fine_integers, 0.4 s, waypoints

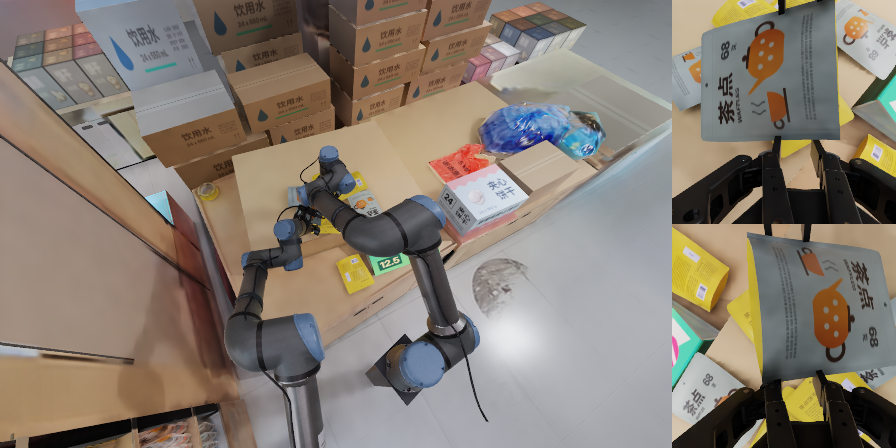R 743 -515 323, 5 1 -100, 95 31 5, 33. L 690 -376 283, 25 -54 -80, -93 -37 -3, 32. Camera 118 -54 1376, 40 -32 -86, -64 -77 0
74348,-51489,32298,18187,25124,557,3318,68971,-37584,28267,22372,-15269,7663,3242

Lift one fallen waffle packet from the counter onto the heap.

81267,-55532,30203,18207,25216,589,3282,75913,-42202,26631,22324,-15275,7733,3166
